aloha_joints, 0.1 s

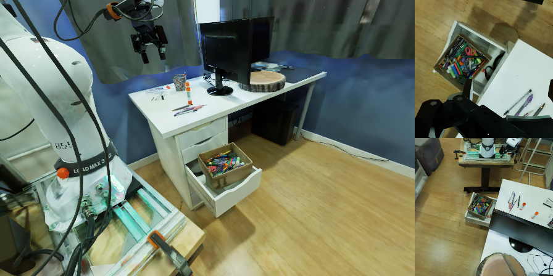R joints 7 -29 19 -144 -1 111 11, 343 138 318, -2 -18 -98, -23 96 -17, 87. Camera -40 -475 431, 59 57 -57, 66 -75 -7
[0.122, -0.500, 0.323, -2.513, -0.012, 1.934, 0.190, 0.99]

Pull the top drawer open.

[0.096, -0.466, 0.212, -2.601, 0.070, 2.106, 0.095, 0.99]
